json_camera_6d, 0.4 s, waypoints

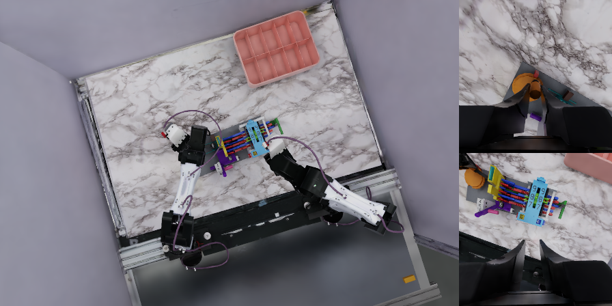R 159 14 1245, -40 -46 79, 78 -63 3, 30. L -164 -25 1395, -41 -27 87, 62 -79 4, 21. Camera 1462, 0 -5 -100
{"right": {"position": [0.159, 0.014, 1.245], "rotation": [-0.480, -0.630, -0.610, 0.779, -0.626, 0.034], "gripper": 0.030}, "left": {"position": [-0.164, -0.025, 1.395], "rotation": [-0.672, -0.553, -0.492, 0.615, -0.787, 0.044], "gripper": 0.021}}

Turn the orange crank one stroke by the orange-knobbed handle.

{"right": {"position": [0.159, 0.014, 1.245], "rotation": [-0.480, -0.630, -0.610, 0.778, -0.627, 0.034], "gripper": 0.030}, "left": {"position": [-0.139, -0.013, 1.398], "rotation": [-0.681, -0.561, -0.471, 0.618, -0.785, 0.042], "gripper": 0.017}}
